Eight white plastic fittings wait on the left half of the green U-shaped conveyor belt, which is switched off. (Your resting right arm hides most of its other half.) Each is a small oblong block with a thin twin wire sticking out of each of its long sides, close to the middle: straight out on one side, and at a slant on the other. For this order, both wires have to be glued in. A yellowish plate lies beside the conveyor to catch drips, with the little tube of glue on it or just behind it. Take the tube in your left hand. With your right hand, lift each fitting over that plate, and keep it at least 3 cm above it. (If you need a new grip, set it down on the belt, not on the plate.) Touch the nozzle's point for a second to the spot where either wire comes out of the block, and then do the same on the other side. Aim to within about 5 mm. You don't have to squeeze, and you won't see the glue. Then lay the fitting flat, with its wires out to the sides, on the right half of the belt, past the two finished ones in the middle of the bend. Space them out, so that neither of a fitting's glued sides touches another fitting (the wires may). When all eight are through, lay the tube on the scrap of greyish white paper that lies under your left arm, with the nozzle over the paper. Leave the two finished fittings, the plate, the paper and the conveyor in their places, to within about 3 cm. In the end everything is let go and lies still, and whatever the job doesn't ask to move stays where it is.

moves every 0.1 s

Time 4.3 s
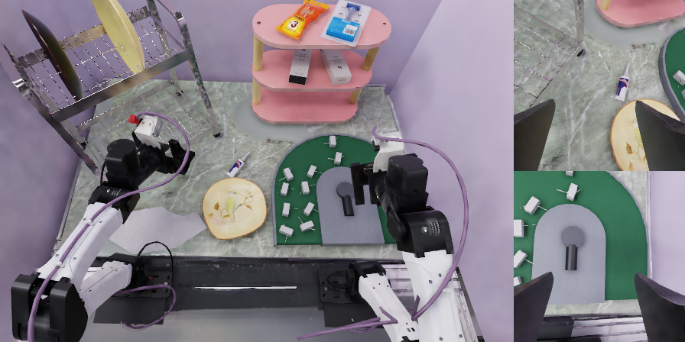C561 R583677342512557582596474504088 L455691375548527584587476458088

R497504502497504506469 L504503502499501502460
R493508505493508512469 L509506504498502504460
R484518511488515521478 L519514509497503507472
R477524516485521528500 L530518514496505510500
R471526519483529534500 L542524522497506513500
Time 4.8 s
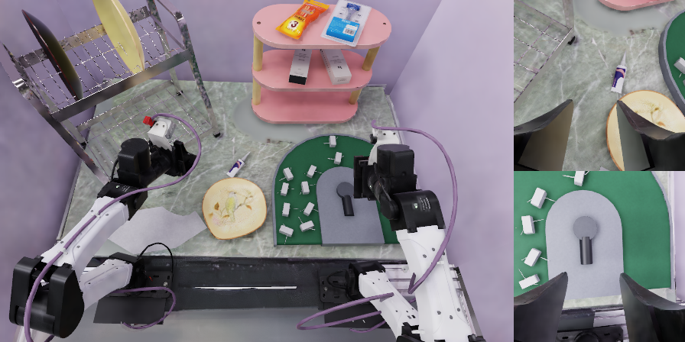C561 R579685345512571570599489494057 L462700376550537578586477455048

R467526520482536537500 L550522531499506514500
R465524520481544538500 L557522537502507514500
R464524520480549538500 L561520541504507513500
R464525518478553535500 L557514541506507511500
R464524517477556532500 L552511539506508510500
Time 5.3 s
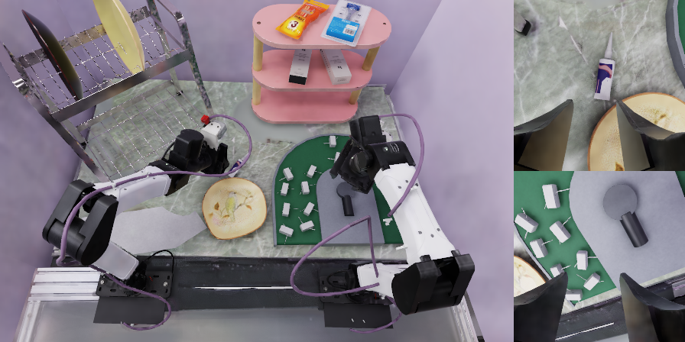C561 R567699354508592539581516444057 L484719384551556565583488446048

R463524517477556526500 L541508533506508509500
R463525517476555522500 L534507529505508508500
R464527516477551516500 L524504521504508507500
R466527515479548512500 L518502515503507507500
R471527512483539508500 L511497509503506505500
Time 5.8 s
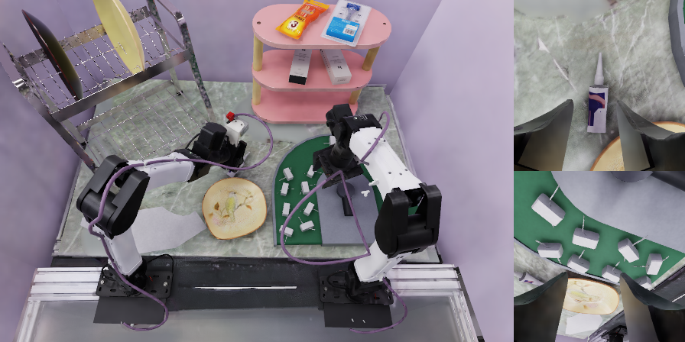C561 R554713364502600507532506405057 L494726392550561561579495439048

R475526509487531505500 L509494505503504503500
R483518505492520503500 L507492504503503501500
R488512505496513502500 L507492504503503501500
R492504504499507501500 L507491505503503500500
R495500501500504500500 L507491505503502500500
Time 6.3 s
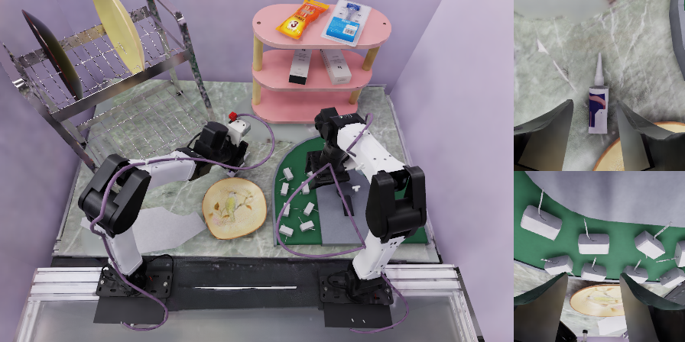C561 R550720367499600499512499401057 L494725392550562561578497438048

R496500499499503500500 L507492505503502500500
R497499497 L505495502
R498499496 L502499501
R498500496
R498500495
